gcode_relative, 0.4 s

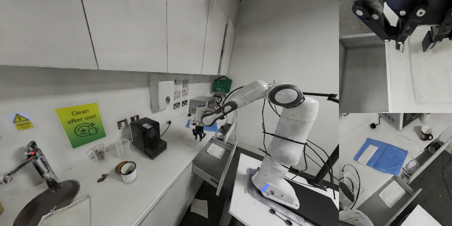R 510 15 39, -2 -1 -100, 99 -10 -2, 39. Camera 220 784 605, 61 -71 -35, -76 -65 0

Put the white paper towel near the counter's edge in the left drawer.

G91 G1 X0.1 Y-0.4 Z-8.3 A0.1 B0.2 C0.0 S0.4
